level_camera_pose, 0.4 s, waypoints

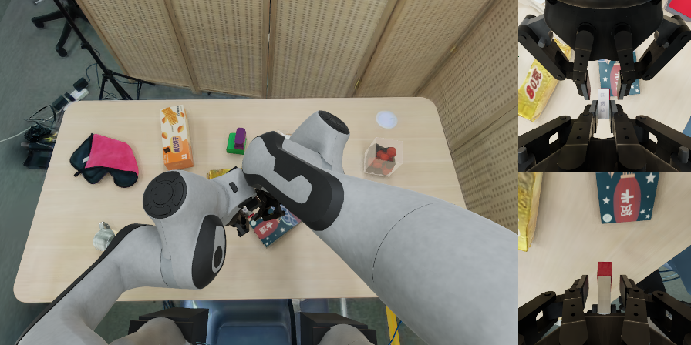R -17 709 185, -47 84 -27, 51 1 -86, 36. L -45 685 169, 27 95 16, 51 0 -86, 13. Camera 879, 0 93 37, 100 0 0
R496677296453584473551501414036 L489671292527595516551500414013

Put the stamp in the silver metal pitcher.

R515673305455584471555501417036 L491671292527595515550500413000
